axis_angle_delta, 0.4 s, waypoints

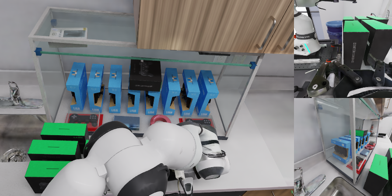R 279 -288 76, 2 96 -26, 100 -3 -1, 74. Camera -122 -204 923, 69 -14 -71, -10 -99 10

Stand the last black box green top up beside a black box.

position: 2.2 -4.3 0.8; rotation: -0.74 0.12 0.66 25.2; gripper: 8.2
